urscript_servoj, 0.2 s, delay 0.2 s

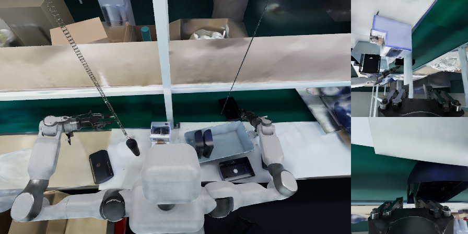R joints -36 18 -2 69 -115 16 23, 643 -544 49, 85 18 -50, -21 98 1, 22. L joints 118 -1 -96 -90 112 -16 -73, 452 308 305, 35 -85 -39, 92 38 1, 30. Camera -91 -48 1183, 52 0 -85, -4 -100 -2
servoj([-0.6234, 0.3213, -0.0330, 1.2106, -2.0100, 0.2770, 0.4003]) # right
rq_move(191) # right
servoj([2.0521, -0.0131, -1.6707, -1.5772, 1.9468, -0.2722, -1.2765]) # left
rq_move(168) # left

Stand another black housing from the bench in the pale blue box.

servoj([-0.5832, 0.3936, -0.0570, 1.1391, -2.0618, 0.2597, 0.4089]) # right
rq_move(193) # right
rq_move(167) # left
